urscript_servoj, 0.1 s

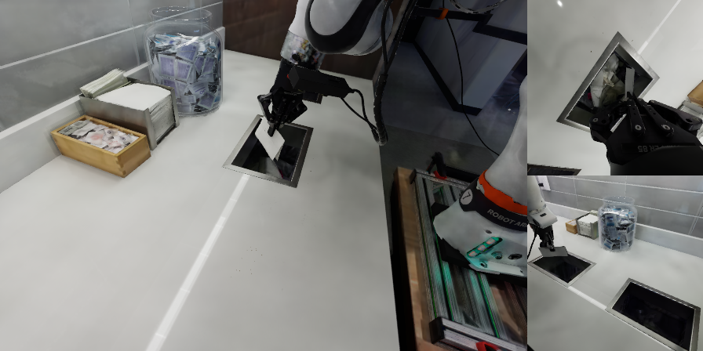R joints 10 2 -15 -143 22 153 24, 504 -28 71, 17 15 -97, 73 64 23, 3. Camera 381 508 410, 18 -73 -67, -94 -32 11
servoj([0.1809, 0.0273, -0.2663, -2.5018, 0.3843, 2.6774, 0.4224])
rq_move(246)

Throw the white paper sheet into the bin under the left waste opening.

servoj([0.1474, 0.0656, -0.2756, -2.5387, 0.6154, 2.7765, 0.2569])
rq_move(255)
